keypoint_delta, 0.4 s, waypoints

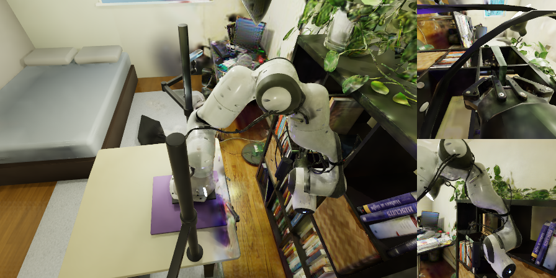R 447 730 658, 26 1 96, 3 -100 0, 14. Camera 1156, 0 72 69, 100 0 0

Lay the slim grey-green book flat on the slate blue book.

R568523501497486500497513500
